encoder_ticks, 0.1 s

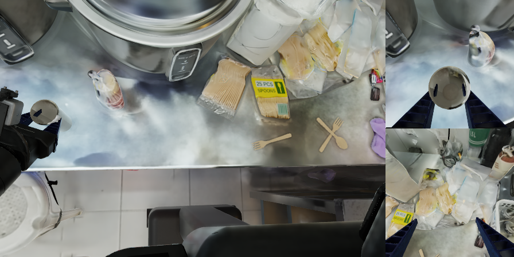R joints 5 -76 -32 -109 -92 65 -93, 431 -413 245, 71 27 -66, 26 -96 -11, 101. L joints 45 54 39 -122 96 44 127, 292 434 116, 72 -24 -64, -32 -95 0, 45. Camera 148 201 722, 19 -15 -97, -2 -99 15
2102,1184,1681,808,1001,2789,989,101,2557,2660,2489,662,3139,2551,3489,45

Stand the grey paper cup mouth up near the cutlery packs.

2099,1130,1719,781,1007,2814,1225,90,2565,2689,2526,593,3190,2603,3520,41
